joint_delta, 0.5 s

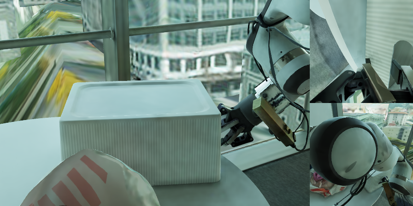R joints -27 59 -17 -85 79 118 -48, 631 -327 35, 54 50 -68, 44 51 73, 32. Camera 137 387 507, 65 -65 -39, -71 -71 0

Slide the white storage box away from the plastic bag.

R472553465601426445525500
